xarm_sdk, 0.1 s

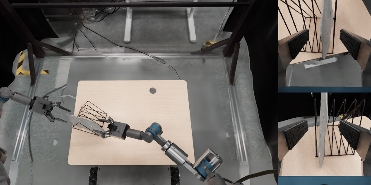R 436 206 173, 31 82 -48, 94 -35 2, 61. L 494 395 170, -10 -65 -75, -98 21 -6, 62. Camera 71 -50 1419, 42 1 -91, 0 -100 -1
right.set_servo_cartesian([436.1, 205.9, 173.1, 177.3, -61.5, 72.1])
right.set_gripper_position(554)
left.set_servo_cartesian([494.4, 395.1, 170.1, -175.6, -41.1, -105.3])
left.set_gripper_position(560)

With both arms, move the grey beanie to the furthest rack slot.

right.set_servo_cartesian([436.2, 206.9, 172.1, 178.4, -61.2, 72.2])
right.set_gripper_position(350)
left.set_servo_cartesian([494.7, 393.6, 170.5, -176.8, -39.6, -105.9])
left.set_gripper_position(353)
